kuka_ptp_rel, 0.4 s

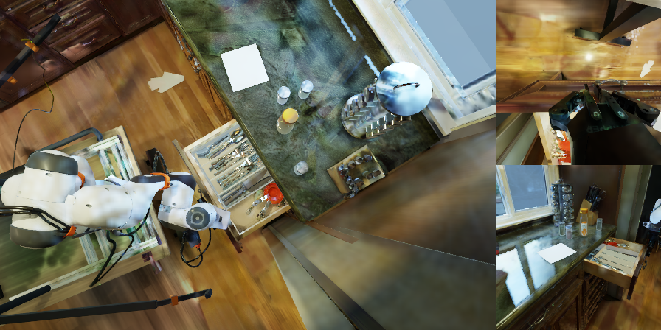R joints -3 -1 -29 -157 1 158 -43, 334 -209 -81, -1 0 -100, -16 99 0, 20. Camera 498 -214 1247, 4 10 -99, 93 -37 0

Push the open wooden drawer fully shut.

PTP_REL {A1 -0.18, A2 3.74, A3 4.85, A4 3.41, A5 20.55, A6 3.71, A7 -14.24}
GRIP(20.4)
